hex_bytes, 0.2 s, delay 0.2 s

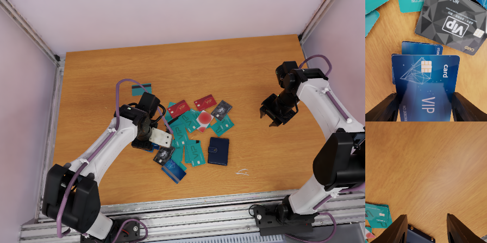R 300 771 288, -13 98 -12, 65 -1 -76, 37. L -141 794 223, 1 100 4, -19 4 -98, 53. Camera 864, -2 94 34, 100 2 0

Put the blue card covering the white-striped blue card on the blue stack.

8008008008008008009A57C67E181F7EE7FB8397A0
